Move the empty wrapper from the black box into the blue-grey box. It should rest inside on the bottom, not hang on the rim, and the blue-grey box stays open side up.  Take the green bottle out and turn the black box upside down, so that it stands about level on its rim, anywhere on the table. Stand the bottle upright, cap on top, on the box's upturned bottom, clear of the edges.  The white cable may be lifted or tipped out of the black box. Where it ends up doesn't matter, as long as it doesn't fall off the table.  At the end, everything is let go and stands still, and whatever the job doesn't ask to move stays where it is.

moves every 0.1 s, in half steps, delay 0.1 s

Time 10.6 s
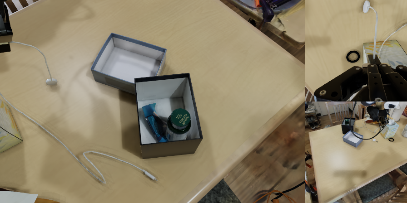C563 R424602335475594478549493413003e539512411

R452578538
R454578538
R454580538
R456580537
R456580537
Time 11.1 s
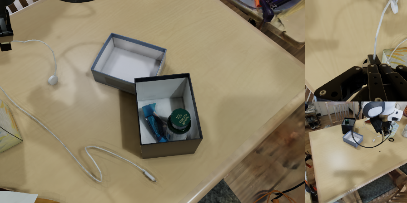C563 R416615347475594478549493413003e532518413

R467560519
R470556515
R471552510
R471550510
R474542504
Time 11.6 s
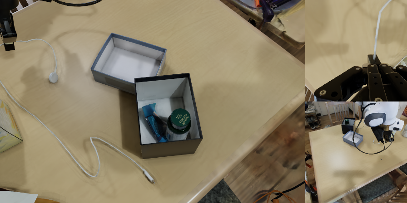C563 R411624354475594478549493413003e528522414

R475540502
R478536499
R480534497
R481532495
R481530495
